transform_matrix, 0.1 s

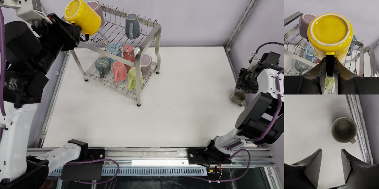R 307 -490 132, 41 -17 -90, -36 -93 1, 39. L 312 223 514, 98 -19 1, -18 -93 33, 13. Camera -126 2 848, 50 2 -87, 0 -100 -2
right matrix: 0.836 -0.364 0.410 0.307 -0.321 -0.931 -0.172 -0.490 0.445 0.012 -0.895 0.132; gripper: 0.039
left matrix: 0.051 -0.180 0.982 0.312 0.322 -0.928 -0.187 0.223 0.945 0.326 0.011 0.514; gripper: 0.013

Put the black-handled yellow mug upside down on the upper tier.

right matrix: 0.865 -0.346 0.364 0.304 -0.295 -0.937 -0.189 -0.493 0.407 0.056 -0.912 0.122; gripper: 0.040
left matrix: -0.034 -0.202 0.979 0.317 0.314 -0.932 -0.181 0.228 0.949 0.302 0.095 0.539; gripper: 0.000
